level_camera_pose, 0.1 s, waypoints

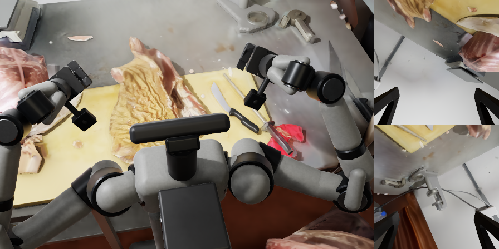R 189 662 680, -13 63 77, -91 -38 15, 89. L -302 666 604, -11 63 77, -79 41 -45, 89. Camera 1040, 0 81 59, 100 0 0
R547665420487563577409462515089 L425666401489563577421541455089

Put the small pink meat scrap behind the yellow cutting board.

hold
